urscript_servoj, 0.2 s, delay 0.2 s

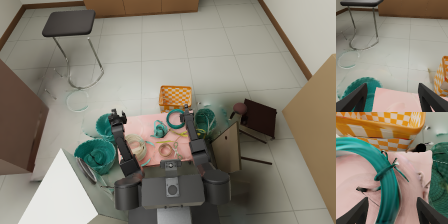R joints -37 -1 9 -53 -4 -6 54, 638 -157 50, 60 1 -80, 2 -100 1, 59. L joints 27 -2 19 104 0 -11 -58, 549 332 309, 94 17 -29, 18 -98 0, 63. Camera -161 7 1383, 54 -1 -84, -6 -100 -3
servoj([-0.6527, -0.0134, 0.1510, -0.9270, -0.0713, -0.1116, 0.9371]) # right
rq_move(103) # right
servoj([0.4785, -0.0432, 0.3377, 1.8186, 0.0073, -0.1843, -1.0143]) # left
rq_move(95) # left

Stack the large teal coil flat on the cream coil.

servoj([-0.6971, -0.0172, 0.1712, -0.7889, -0.1140, -0.1158, 0.8567]) # right
rq_move(92) # left
